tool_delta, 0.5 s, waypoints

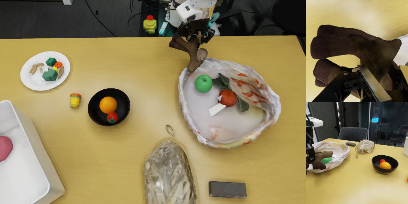R 177 673 636, 3 100 3, 92 -2 -38, 37. Camera 818, 0 88 47, 100 0 0

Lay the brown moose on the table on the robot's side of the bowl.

R417307486502496500463
